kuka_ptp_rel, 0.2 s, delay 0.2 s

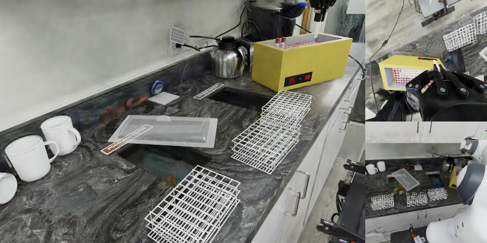R joints -8 -9 -21 -120 -2 114 -12, 454 -253 278, 3 -1 -100, 28 96 0, 12. Camera 105 671 414, 66 -57 -49, -68 -73 -7

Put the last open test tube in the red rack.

PTP_REL {A1 -4.21, A2 8.18, A3 -1.22, A4 10.14, A5 3.79, A6 -3.00, A7 -3.71}
GRIP(0.0)
